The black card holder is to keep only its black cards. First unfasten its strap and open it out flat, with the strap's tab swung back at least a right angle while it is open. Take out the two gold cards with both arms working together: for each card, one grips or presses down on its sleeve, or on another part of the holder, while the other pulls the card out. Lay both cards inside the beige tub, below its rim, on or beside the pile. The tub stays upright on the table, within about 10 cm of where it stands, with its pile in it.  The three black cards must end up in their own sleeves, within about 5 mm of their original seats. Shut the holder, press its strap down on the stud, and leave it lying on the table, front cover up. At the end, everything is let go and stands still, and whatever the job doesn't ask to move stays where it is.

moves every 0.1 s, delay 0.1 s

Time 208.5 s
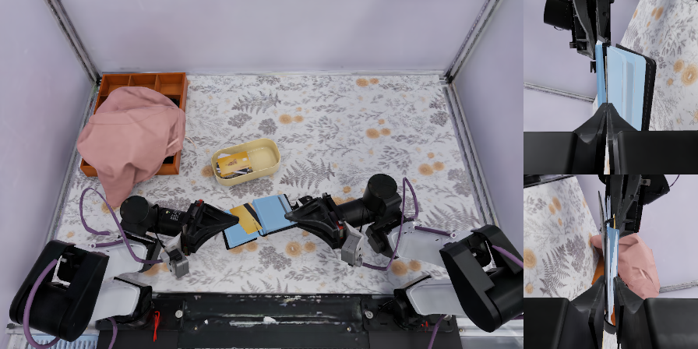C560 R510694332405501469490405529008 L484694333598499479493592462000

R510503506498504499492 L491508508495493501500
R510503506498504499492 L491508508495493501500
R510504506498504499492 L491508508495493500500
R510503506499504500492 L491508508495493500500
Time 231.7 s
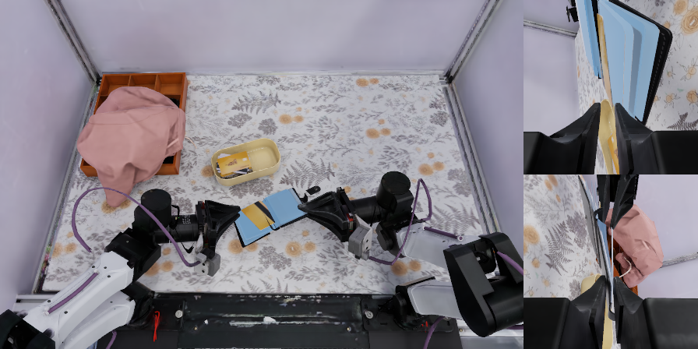C560 R517696338402501481492407537008 L485701341596522516487589456015

L500503498
L500502499
hold
hold
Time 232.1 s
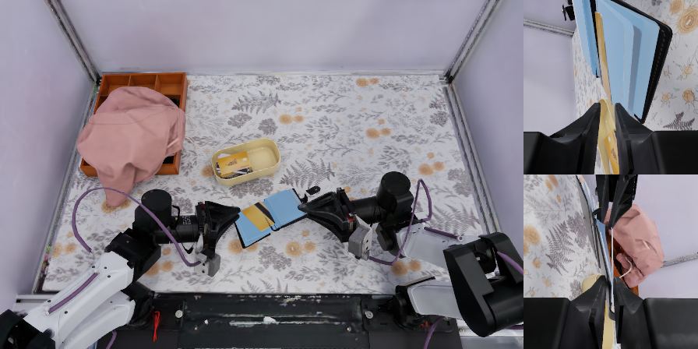C560 R517696338402501481492407537008 L485702341596522516487588455015

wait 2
L503500500
L505500500
L507500501
L508500503
L509499503
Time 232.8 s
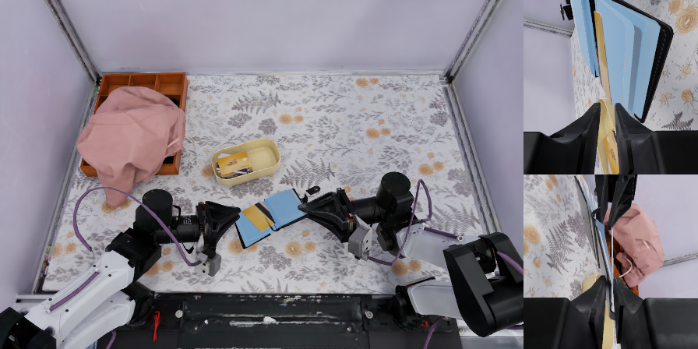C560 R517696338402501481492407537008 L485703341596523516486588454015

L509497504
L510495504
L510494504
L508493503
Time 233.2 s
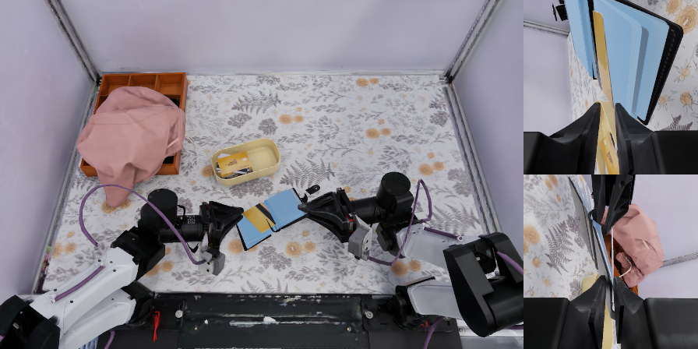C560 R517696338402501482492407537008 L487705342596524515486587453015

L507491502502500497500
L505491501502500497500
L505491501502500498500
L505491501502500498500
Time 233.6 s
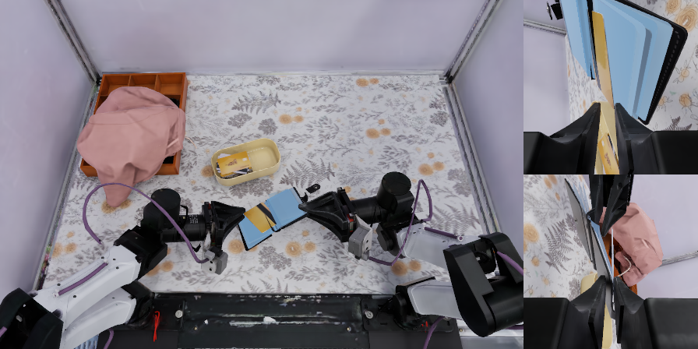C560 R518696338402501482492407536008 L487705342596525516485587452015

L505491501502500498500
L505491501502501498500
L504491500502501497500
L504491500503501497500
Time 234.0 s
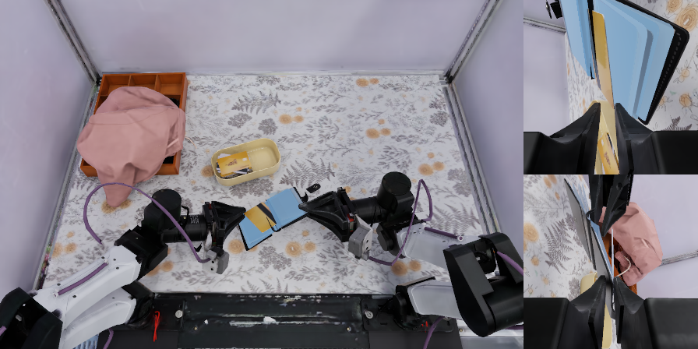C560 R518696339402501482492407536008 L488706342595525517486586452015

L503491500503502498500
L503492499503502498500
L503493499503502498500
L503493499503502498500
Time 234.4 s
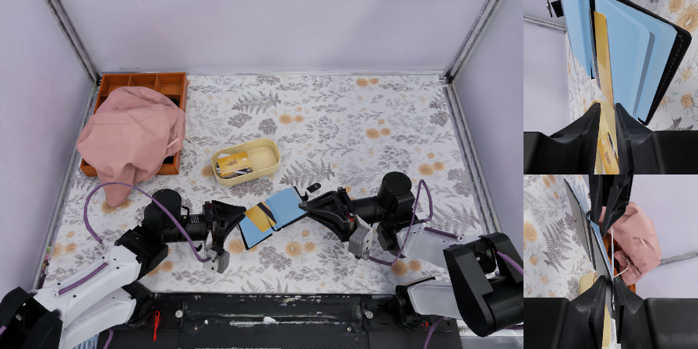C560 R518696339402501482493407535008 L488705343595524517487587452015

L503493499503502498500
L502494499502502499500
L502494499502502499500
L502495499502502499500
L502495499502502499500
L502495499
L502495499
L502495499
L502495499
L502495499
L502495499
L502495499
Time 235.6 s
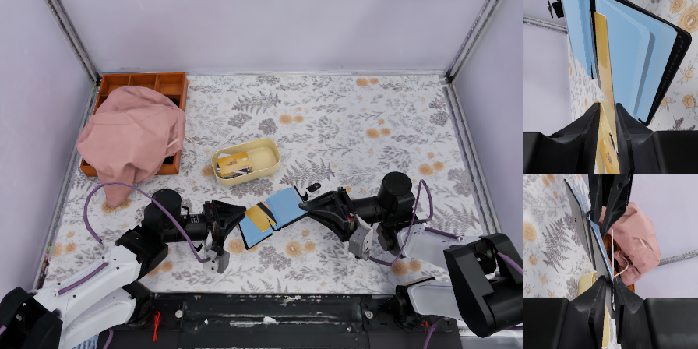C560 R518696339402501482493407535008 L488705343596524517487587452015

L502495499
L502495499
L502496500
L502496500
L502496500
L501496500
L501496500
L501496500
L501496500
L501496500
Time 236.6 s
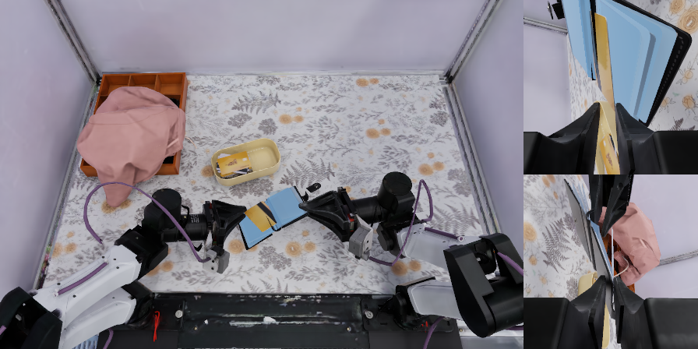C560 R518696339402501482493407535008 L488705342596524517486587452016

L501497501
L500497501
L500497502
L500498502
L500498502
L500498502
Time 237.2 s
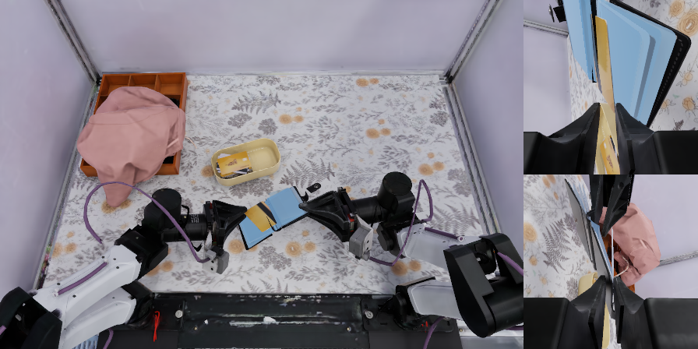C560 R518696339402501482492407535008 L488704342596524516486587452016

L500499502
L499499502
L499500502
hold
L501498502
L502497503
L503496503
L504494504
L505492504
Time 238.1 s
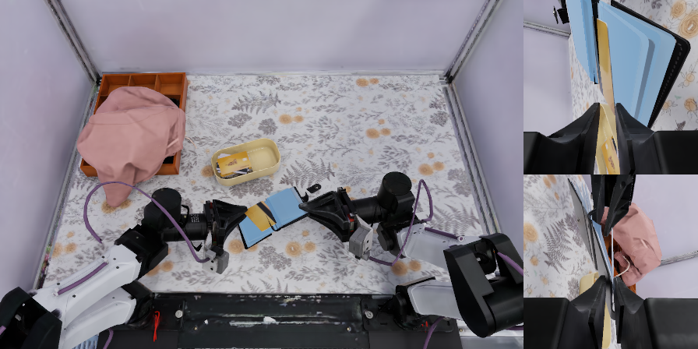C560 R518696339402501482492407536008 L488704342596523515486587453016

L506491504
L506490503
L507489502
L507489500
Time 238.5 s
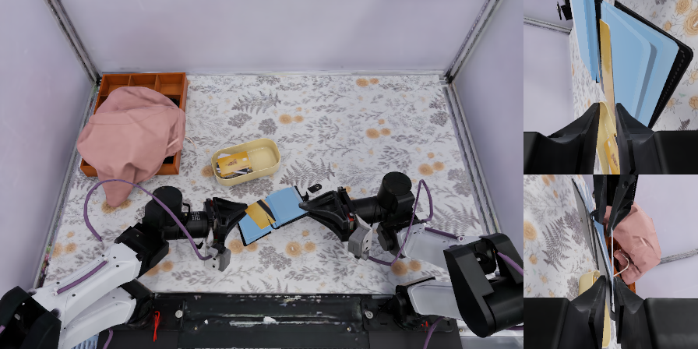C560 R518696339401501483493407536008 L489703344595524518487587453016

L507489499
L507489498
L507489497
L506490496500503498500
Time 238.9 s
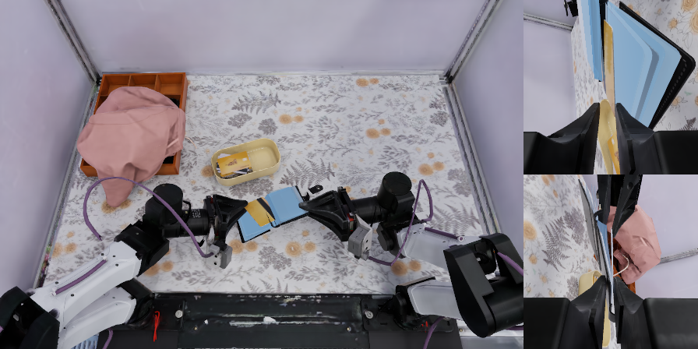C560 R518696339401501483493407536008 L489701345595525519487587453016

L506492495500503498500
L506493494500503498485
L506494494499503499485
L506494494499504498492
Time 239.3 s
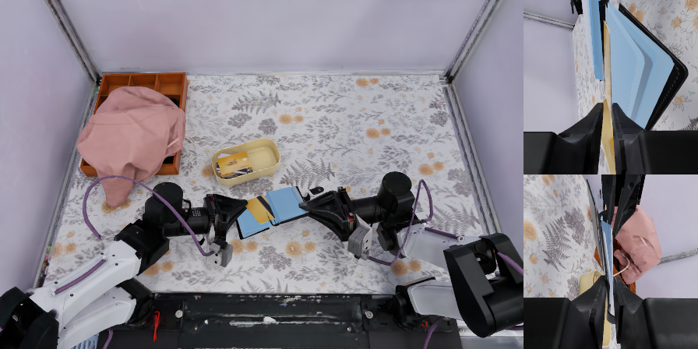C560 R518696339401501483493407536008 L489700345595524520487588453005

L506494493499504498500
L506494493499504498500
L506494493499504498500
L506494493499504498500
L506494493499504498500
L506494493499504498500
L506494493499504498500
L506494493499504498500
L506494493499504498500
L506494493499504498500
L506494493499504498500
L506494493499504498500
L506494493499504498500
L506494493499504498500
L506494493499504498500
L506494493499504498500
L506494493499504498500
L506494493499504498500
L506494493499504498514
L506494493499504498508
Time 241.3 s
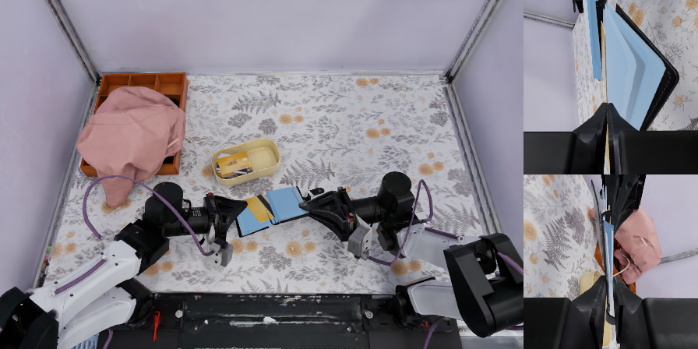C560 R518696339401501483493407536008 L489700345595524520487588453002

L506495493499504498507
L505498492498504499500
L505498492499504499500
L505498492498504499500
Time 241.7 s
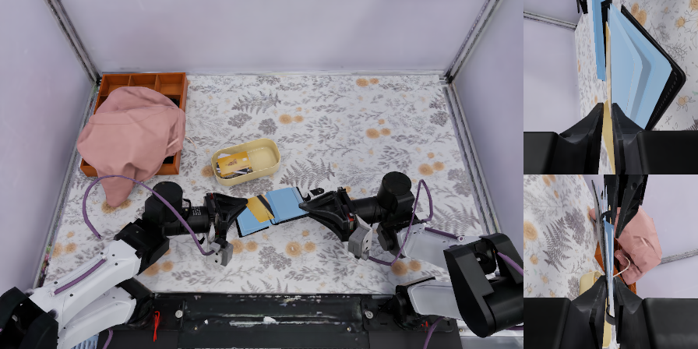C560 R518696339401501483492407536008 L489699346595524520488588454009

L505498492498504499500
L507499493498504499500
L510499495499504499500
L511500496498504499500
L513500497498504499500
L512499496499504499500
R500498499 L511498494499504498500
R500498498 L510497492499505498492
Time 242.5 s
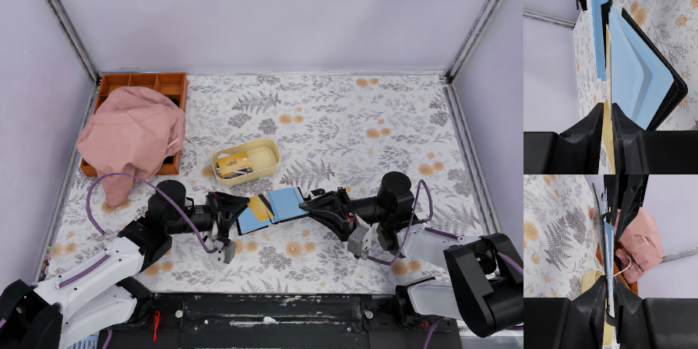C560 R518697339401502484492407537008 L490700347595525521487588454009

R500498498 L509497492499505498492
R499498498 L509496492499505498500
R499498498 L509496491499505498500
R500498498 L509496491499505498500
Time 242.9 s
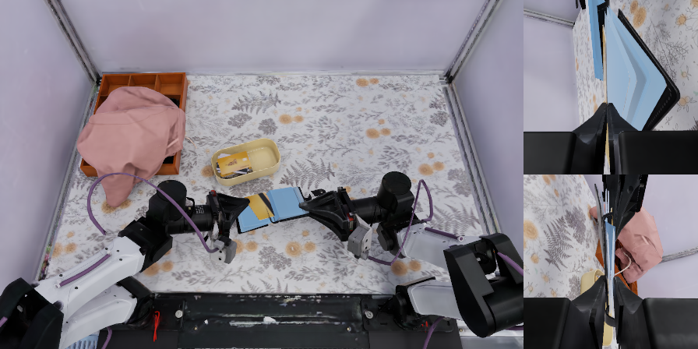C560 R518696339401502484492407537008 L490700347595525521487588454001

R500498498 L509496491499505498500
R499498498 L509496491499505498500
R499498498 L509496491499505498500
R500498498 L509496491499505498500
R500498498 L509496491499505498500
R500498498 L509496491499505498500
R499498498 L509496491499505498500
R499498498 L509496491499505498500
R499498498 L509496491499505498500
R499498498 L509496491499505498500
R500498498 L509496491499505498500
R500498498 L509496491499505498500
R499498498 L509496491499505498500
R499498498 L509496491499505498500
R499498498 L509496491499505498500
R500498498 L509496491499505498500
R500498498 L509496491499505498514
R499498498 L509496491499505498509
R499498498 L509496491499505498508
R499497498 L508500490497505499500
R500498499 L508500490498505499500
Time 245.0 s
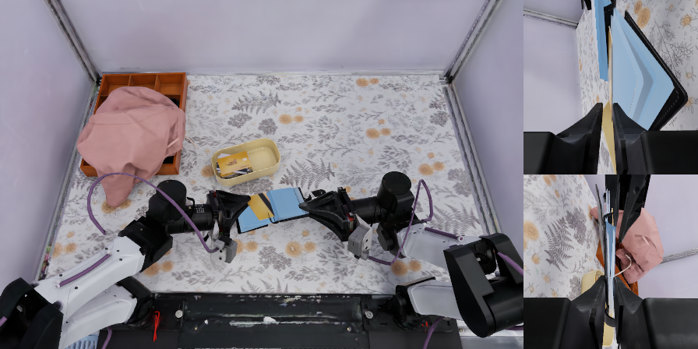C560 R518697339401502483492407537008 L491699347595524521488588455011

R500498499 L507500490498505499500
R499498499 L507500490498505499500
R499498499 L507500490498505499500
R499498499 L507500491498505499500
R499498499 L510501490498505499500
R500498499 L512501490498505499500
R500498499 L514501490498505499500
R499498499 L516501490497505499500
R499498498 L515501489497506499500
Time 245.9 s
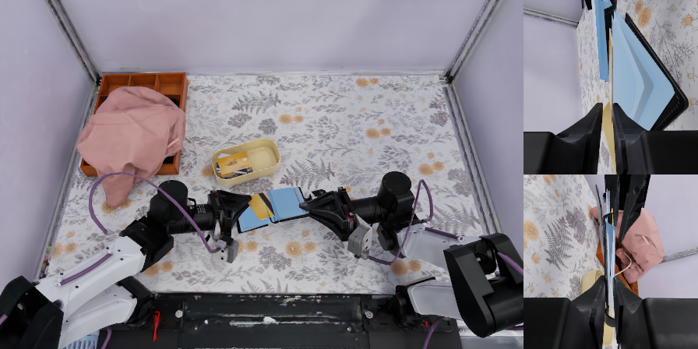C560 R518697339401502484492408537008 L491700348594524523488588455011

R499497498 L513500488498507499500
R499497498503499501493 L513498487498507498500
R499497498503499501492 L512498486498507498500
R499497498503499501493 L512498486498507498490
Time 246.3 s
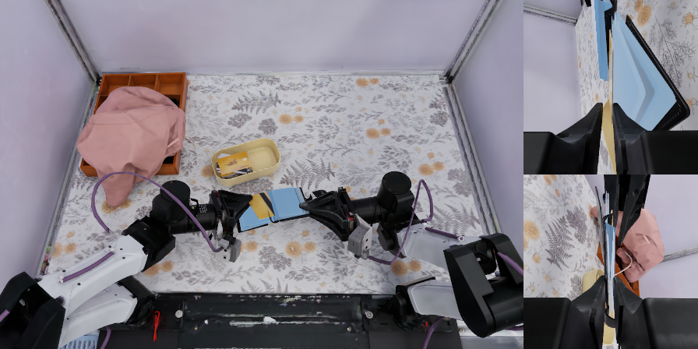C560 R518697339401502484492408538008 L492700348594524524489588454011

R499497498503499501493 L512498486498508498490
R499497497 L512497486498508498500
R498498497 L512496487498508498500
R498498497 L512496487498508498500
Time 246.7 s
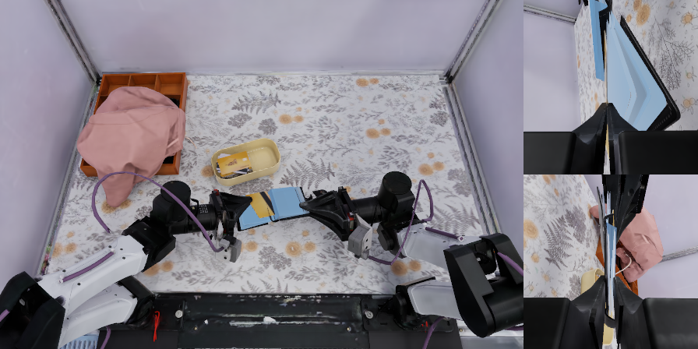C560 R518697340401502484492408537008 L492701348594525524488588454001

R499498497 L512496486498508498500
R499498497 L512497486498508498500
R499498497 L512497486498508498500
R499498497 L512497487498508498500
R499498497 L512497487498508498500
R498498497 L512497486498508498500
R499498497 L512496486498508498500
R499498497 L512496486498508498500
R499498497 L512497486498508498500
R499497497 L512497486498508498500
R498498497 L512496486498508498500
R498498497 L512496486498508498500
R499498497 L512497487498508498500
R499498497 L512497487498508498500
R499497497502498501493 L512496486498508498500
R498497497 L512496486498508498500
R498497497 L509497489499506498500
R499498497503498501493 L506498492499504499500
R499498497503498501493 L504499495500502499500
R498498497503498501493 L501500498501501500500
R498498497502498501534 L501499498
R498498497502498501534 L501500498
R499498498502499501530 L501500498
R503497502 L494510503497496502500
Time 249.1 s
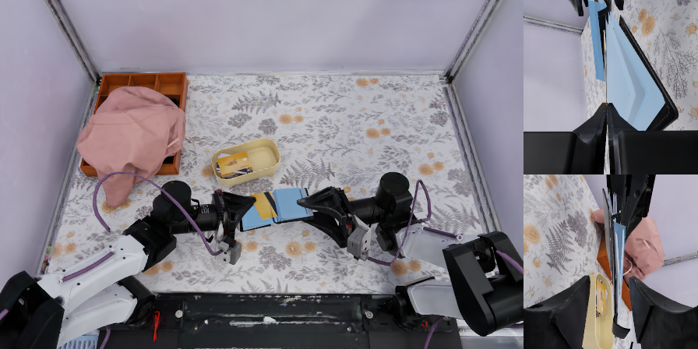C560 R517696338402501482492407536040 L494697347596521520489590458001

R503499502 L493514503495496503500
R503500502 L493515503495496504500
R503501501 L493515502495496504500
R502502501 L493515502495496504500
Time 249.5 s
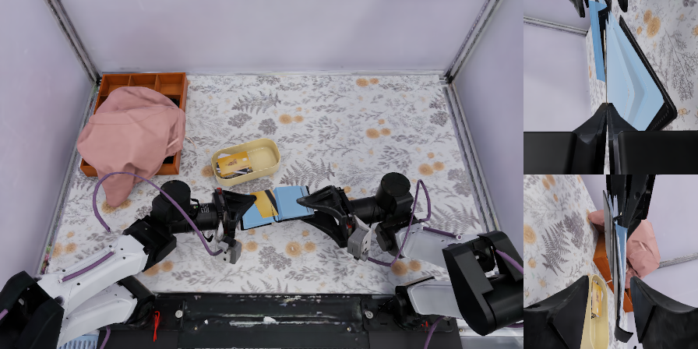C560 R517695338402501481493406534041 L494696347596520520490591459000

R502502500 L493515502495496504500
R507502501500504498500 L493514502495496504500
R513503501501507496500 L495512501496497503500
R518502502502509495500 L495509502497497502500
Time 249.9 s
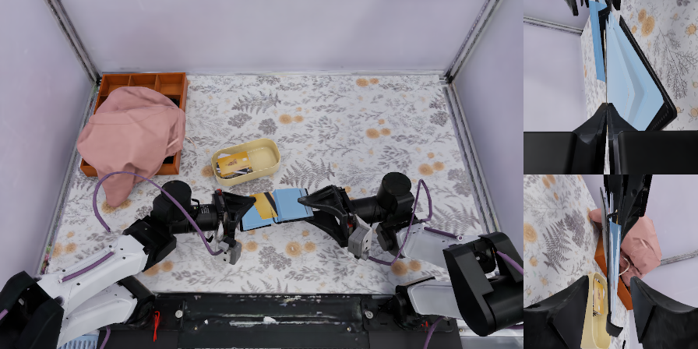C560 R518696339401501483493407536041 L494698347595522520488589457000

R519504502501510495500 L496506503498497501500
R519507504499512495500 L497505502
R520508505498514496500 L497504502
R520504504499516499500 L498503501
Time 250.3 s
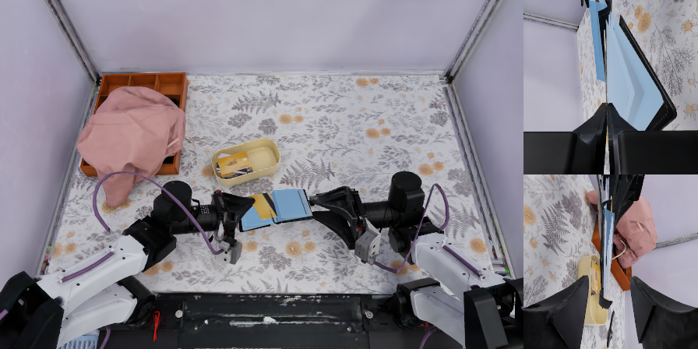C560 R525694340400505496494406534041 L493700347595524521487588455000

R519505502498516500500
R516506502497514501500
R510501504498510501500
R508499505499508502500
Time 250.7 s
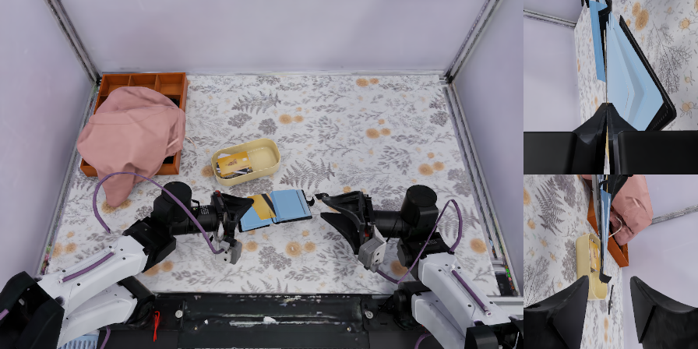C560 R530695339401505509498406534041 L493700347594525522488588454000

R508501504498508502500
R510500504499509502500
R510497504500509502500
R510497504501509502500
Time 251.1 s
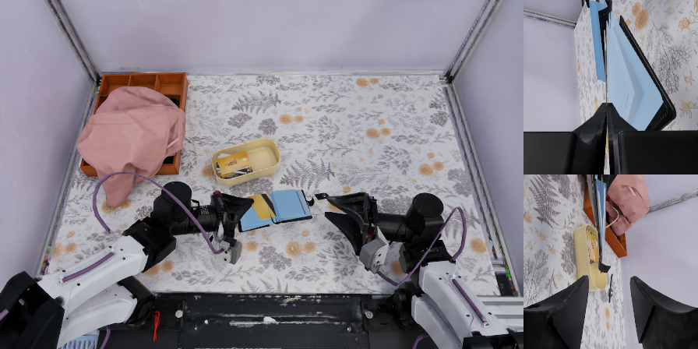C560 R532695340401503516503406535041 L493700347594525522488588454000

R507500504500508501500
R505502503499506500500
R502501503499504500500
R502504503498503500500
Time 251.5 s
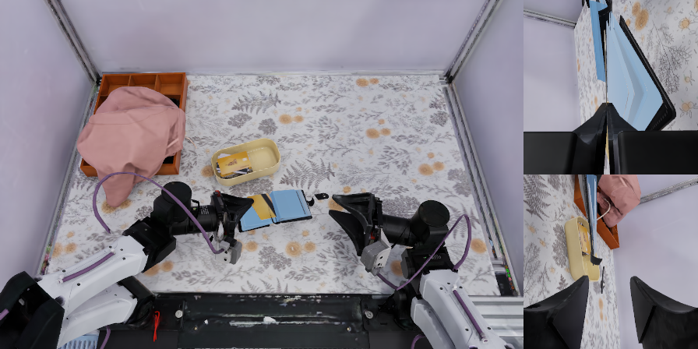C560 R534694340402501521506406532041 L493700347594525522488588454000

R501504503497502500500
R501505503497502500500
R501504503
R501503502
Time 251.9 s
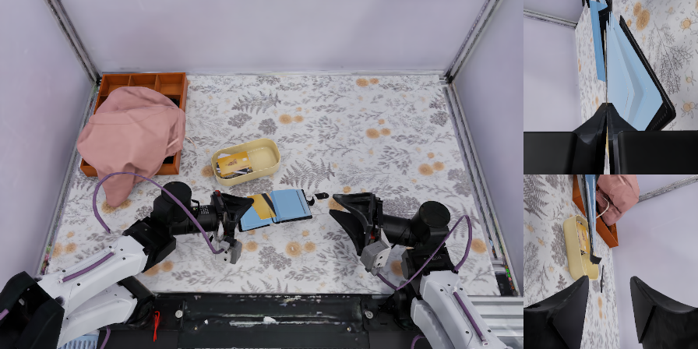C560 R534694341403501522506406533041 L493700347595524522488588455000

R501502501
hold
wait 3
R504491504493500498500
R509482509486499495500
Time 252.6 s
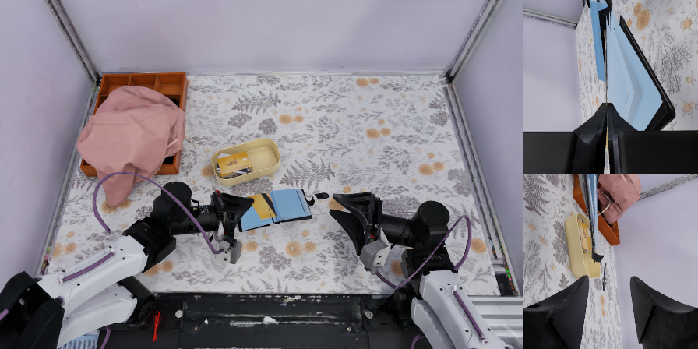C560 R534695341403502523507407537041 L493700347595524522488588455000

R510474511481498494500
R508474507479496493500
R503492497473495497500
R500500490471496501500
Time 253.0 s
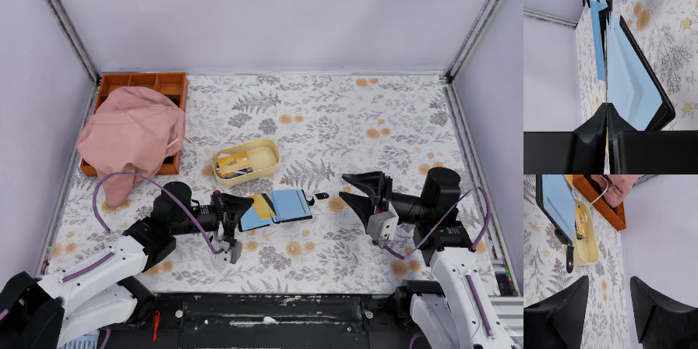C560 R539686349404512527503413549041 L493700347595524522488588455000

R499497488472498504500
R499488491475499506500
R499483496476500507500
R499482498475501507500
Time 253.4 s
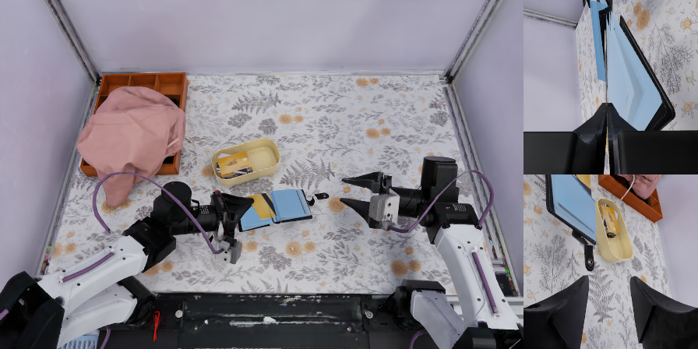C560 R539688348405519523504431572041 L493700347595524522488588455000

R497483498474502508500
R497482498474502508500
R497484499474502508500
R497485500474502508500
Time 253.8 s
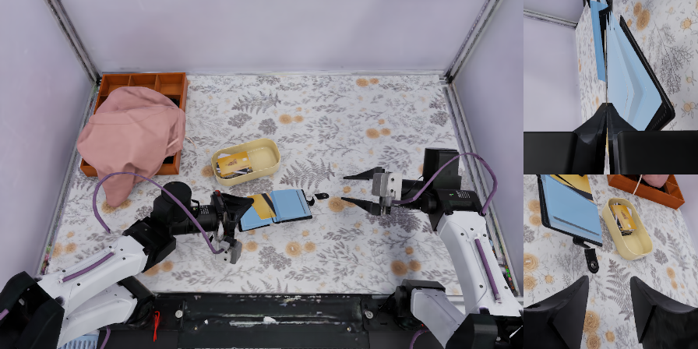C560 R540686349405521522510452587041 L493700347595524522488588455000

R497486500474503508500
R497486499475503508500
R497485500475503507500
R497485501475503507500
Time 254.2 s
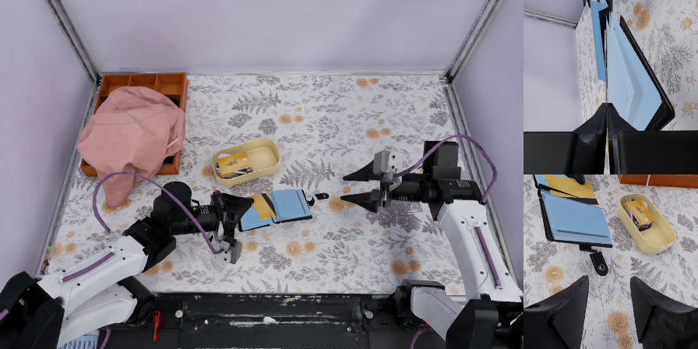C560 R540686350405521521517482597041 L493700347595524522488588455000

R498486502475503507500 L501498495500502500500
R498488501475503508500 L503496490500504499500
R498489501476503508500 L504495485499505499500
R498489501476503508500 L505496482498506500500
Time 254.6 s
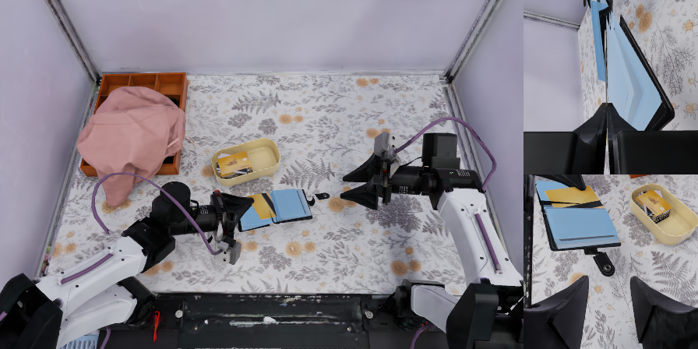C560 R540686351405522520522506597041 L493698347595522521489589456000

R497488501477503509500 L505499480496507500500
R497487502477502509500 L506501479495507501500
R497488502477502510500 L506501480495507501500
R497488503478502510500 L506501479494507501500
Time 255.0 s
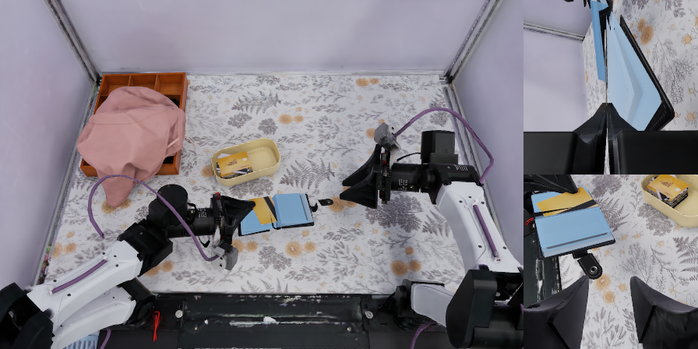C560 R540688351405523519527536589041 L494696342597520516488590457000

R497488501478502510500 L505500480494507501500
R497487501479502510500 L506499480494507500500
R496488500479502511500 L506497480495507500500
R496489500479502511500 L506496480495507500500
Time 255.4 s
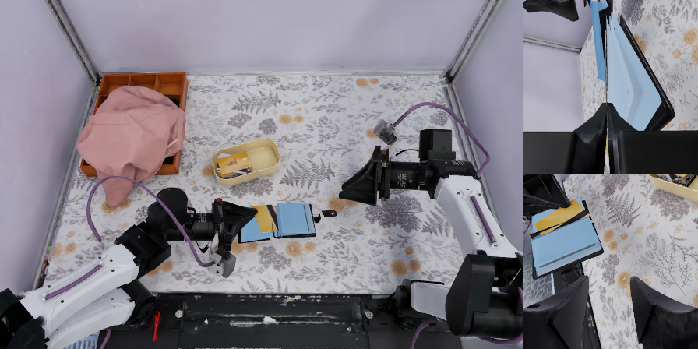C560 R540690352405523519529560575041 L495694337598519509487589456000

R496489499479502512500 L506496480495507500500
R496493497478502512500 L506496480495507500500
R496495496477501512500 L505497485496505501500
R496494495477500512500 L504499490496504501500
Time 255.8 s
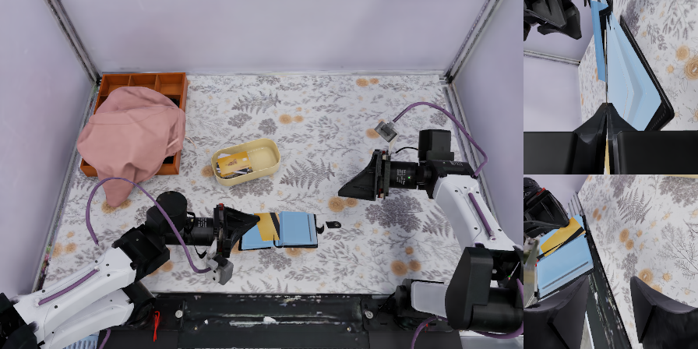C560 R539691352405523520530577556041 L496693332598518503485588456000

R496493495477500512500 L503500495497502502500
R496494494477500512500 L503500497497501501500
R495495492477500512500 L502499498497501501500
R495495492477500512500 L502499498
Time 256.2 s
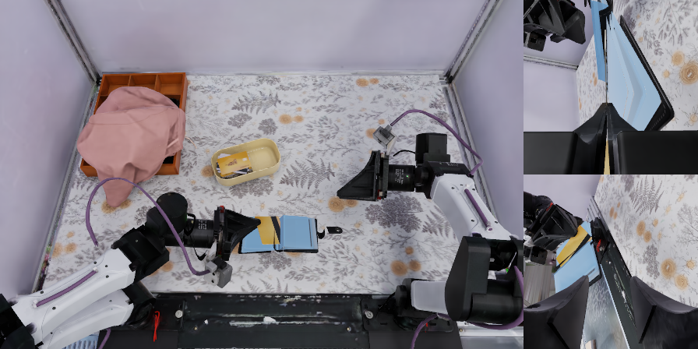C560 R539693351404522518527591532041 L496693331598518502484588455000

R496495491477500512500 L502499498
R496494491478500512500 L503498499
R496494491478500512500 L503496500
R496495490478500512500 L502496501
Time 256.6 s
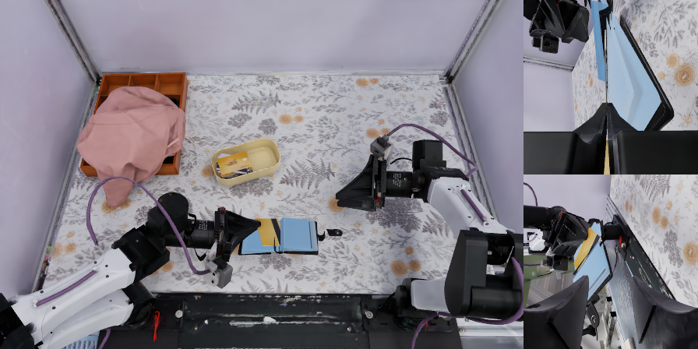C560 R538696349404521517523597510041 L497694330598519500483587453000

R496495491477500512500 L500497501
R496495491477500512500
R496495490477501512500
R495495489478501512500
